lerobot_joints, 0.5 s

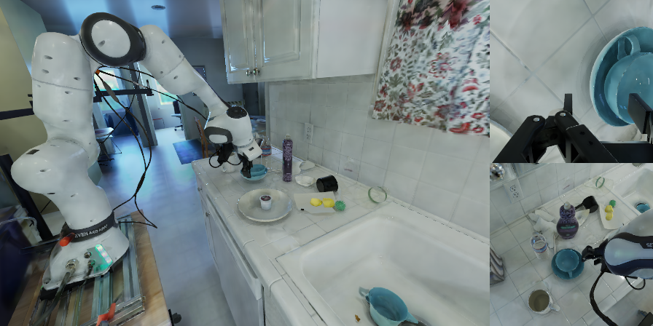R joints -16 19 19 -128 46 161 3, 610 47 85, 32 34 -89, 62 63 46, 60. Camera 158 -687 486, 47 80 -38, 85 -53 -7
{"j1.pos": -16.3, "j2.pos": 19.2, "j3.pos": 19.0, "j4.pos": -128.2, "j5.pos": 46.2, "j6.pos": 161.1, "j7.pos": 3.5, "grip.pos": 67}

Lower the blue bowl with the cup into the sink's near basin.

{"j1.pos": -16.2, "j2.pos": 20.0, "j3.pos": 19.2, "j4.pos": -127.8, "j5.pos": 46.3, "j6.pos": 161.8, "j7.pos": 3.5, "grip.pos": 68}
